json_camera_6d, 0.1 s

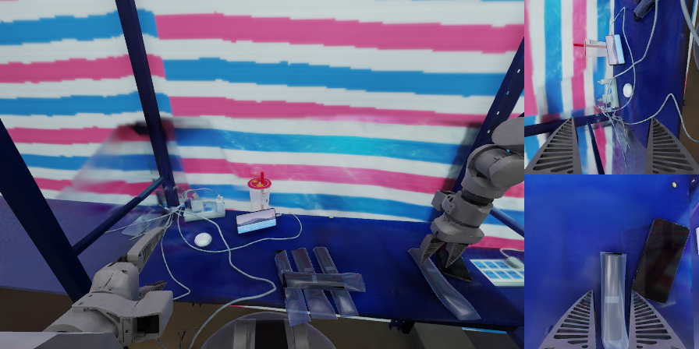R 519 261 641, 1 85 53, 99 5 -11, 59. L -235 191 488, 0 -8 100, -2 100 8, 119. Base. Camera 565, 0 -89 -45
{"right": {"position": [0.519, 0.261, 0.641], "rotation": [0.123, -0.525, 0.842, 0.992, 0.053, -0.112], "gripper": 0.059}, "left": {"position": [-0.235, 0.191, 0.488], "rotation": [1.000, 0.024, 0.006, -0.025, 0.996, 0.084], "gripper": 0.119}, "base": [0.000, 0.000, 0.000]}

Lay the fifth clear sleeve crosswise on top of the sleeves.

{"right": {"position": [0.521, 0.261, 0.641], "rotation": [0.120, -0.526, 0.842, 0.993, 0.049, -0.111], "gripper": 0.060}, "left": {"position": [-0.235, 0.191, 0.488], "rotation": [1.000, 0.024, 0.006, -0.024, 0.996, 0.085], "gripper": 0.119}, "base": [0.000, 0.000, 0.000]}
